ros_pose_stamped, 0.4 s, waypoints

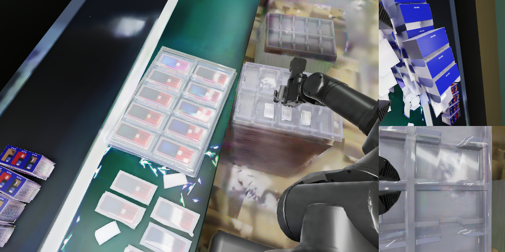R -23 -782 -111, 2 -41 -91, -100 -6 0, 13. L 263 325 373, 78 -23 -58, -28 -96 1, 94. Camera 190 -130 766, 13 -43 -89, -96 -29 0
right_pose: {position: {x: -0.0226, y: -0.7824, z: -0.1111}, orientation: {x: 0.712, y: -0.671, z: 0.151, w: 0.144}}
right_gripper: {position: 0.0127}
left_pose: {position: {x: 0.2632, y: 0.3248, z: 0.3729}, orientation: {x: 0.880, y: -0.121, z: 0.455, w: 0.068}}
left_gripper: {position: 0.0944}

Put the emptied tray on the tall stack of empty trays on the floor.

right_pose: {position: {x: -0.0178, y: -0.7882, z: -0.1227}, orientation: {x: 0.709, y: -0.671, z: 0.157, w: 0.147}}
right_gripper: {position: 0.0000}
